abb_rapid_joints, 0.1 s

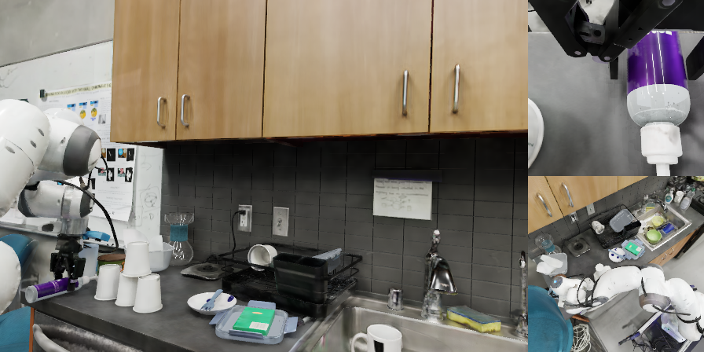R joints 23 41 21 -86 -12 120 -130, 527 453 21, -10 1 -100, 7 100 0, 65. Camera -173 -529 381, 91 41 1, 41 -91 3
MoveAbsJ [22.8,40.6,21.2,-85.7,-11.6,120.4,-130.3], vmax, fine, tool0;
g_MoveTo 65.4;

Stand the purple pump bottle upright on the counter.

MoveAbsJ [23.2,40.6,20.9,-85.5,-11.6,120.5,-130.3], vmax, fine, tool0;
g_MoveTo 65.0;
